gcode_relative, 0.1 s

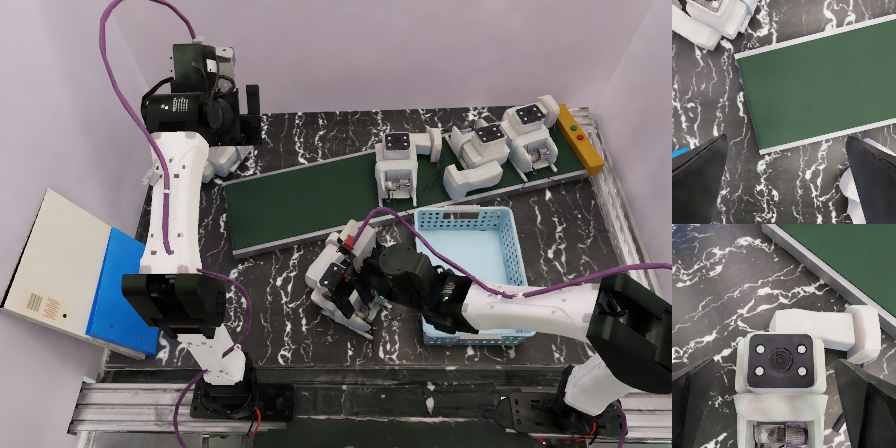R 210 120 147, 46 82 -34, 87 -49 0, 88. L 406 321 313, 69 3 -73, 5 -100 0, 84. Camera -182 65 968, 52 7 -85, 5 -100 -5

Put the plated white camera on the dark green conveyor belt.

T1 G91 G1 X1.8 Y0.5 Z-3.5 A0.0 B0.0 C0.0 S88.3
T2 G91 G1 X0.0 Y0.0 Z0.0 A0.0 B0.0 C0.0 S84.8
